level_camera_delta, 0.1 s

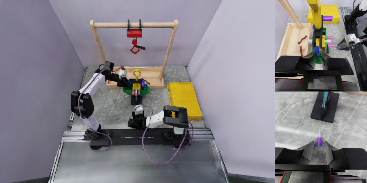R -1 946 348, -18 50 85, 98 1 20, 43. L -72 733 524, 93 38 -2, -3 1 -100, 20. Camera 968, 0 85 53, 100 0 0

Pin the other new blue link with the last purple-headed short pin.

R500500500500500500501 L500507504498501501499
